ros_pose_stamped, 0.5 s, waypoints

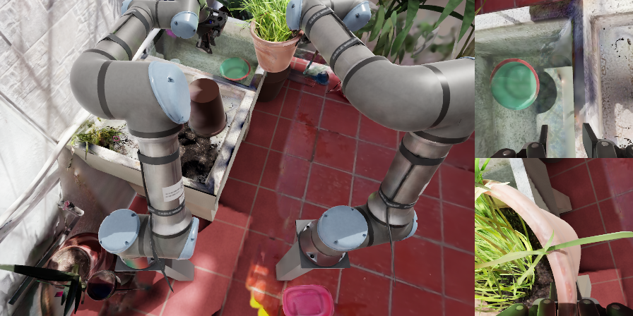R 682 -244 413, 21 30 -93, -53 -76 -36, 16. L 729 80 355, 22 -15 -96, -90 36 -26, 37. Camera -183 -19 1080, 48 0 -88, -1 -100 -1
right_pose: {position: {x: 0.6824, y: -0.2444, z: 0.4132}, orientation: {x: -0.938, y: 0.295, z: -0.056, w: 0.176}}
right_gripper: {position: 0.0158}
left_pose: {position: {x: 0.7288, y: 0.0797, z: 0.3546}, orientation: {x: -0.552, y: 0.823, z: -0.124, w: 0.050}}
left_gripper: {position: 0.0370}

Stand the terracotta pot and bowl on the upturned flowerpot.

right_pose: {position: {x: 0.6349, y: -0.2984, z: 0.4245}, orientation: {x: -0.959, y: 0.216, z: -0.038, w: 0.180}}
right_gripper: {position: 0.0000}
left_pose: {position: {x: 0.8230, y: 0.0317, z: 0.1785}, orientation: {x: -0.532, y: 0.836, z: -0.112, w: 0.074}}
left_gripper: {position: 0.0368}
